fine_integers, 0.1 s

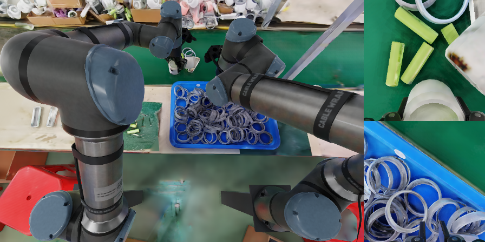R 480 -161 86, 0 0 -100, 57 -82 0, 19. L 648 42 20, 0 0 -100, -60 -80 0, 56. Camera 69 3 747, 36 0 -93, 1 -100 0
47975,-16086,8551,-29981,-9284,-4,1931,64787,4184,1960,29785,-9846,24,5645

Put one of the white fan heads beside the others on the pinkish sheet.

48055,-16128,11514,-30025,-8394,924,5929,64229,3919,5332,29590,-9219,157,1596
